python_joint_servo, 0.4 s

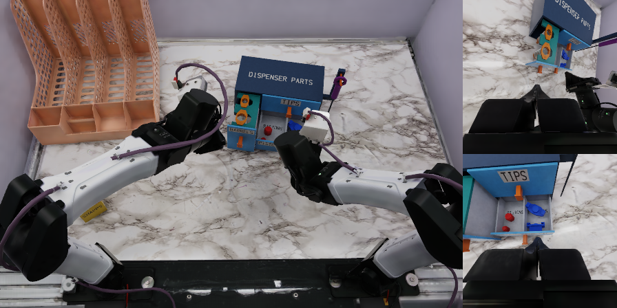R joints 42 84 35 8 44 34, 315 -157 67, 86 -16 -49, -20 -98 -3, 0. L joints -43 82 59 -19 -11 -47, 303 46 157, 68 -34 -65, -2 -89 45, 0. Camera -178 32 917, 50 -1 -87, -2 -100 1
right.servo_j([0.729, 1.466, 0.608, 0.132, 0.764, 0.587])
right.gripper.move(0.000)
left.servo_j([-0.749, 1.427, 1.035, -0.326, -0.193, -0.821])
left.gripper.move(0.000)

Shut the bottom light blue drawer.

right.servo_j([0.654, 1.656, 0.610, 0.394, 0.721, 0.482])
left.servo_j([-0.847, 1.543, 0.954, -0.029, -0.377, -0.495])
